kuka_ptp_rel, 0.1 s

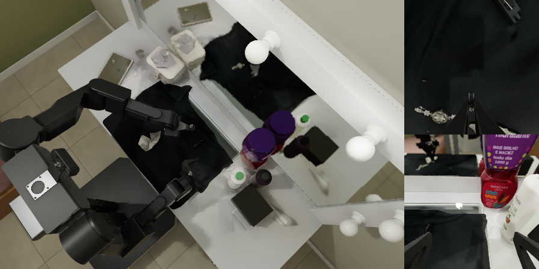R joints 2 5 -2 -113 -5 0 43, 440 -236 169, 93 -2 -36, -1 -100 2, 99. L joints 57 -13 -83 71 62 8 -72, 475 10 52, 7 -8 -99, -77 -64 0, 7. Camera 301 -384 1367, 19 22 -96, 75 -66 0

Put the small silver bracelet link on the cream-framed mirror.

L: PTP_REL {A1 0.09, A2 -1.21, A3 0.18, A4 1.56, A5 0.12, A6 0.20, A7 -0.35}
L: GRIP(0.0)
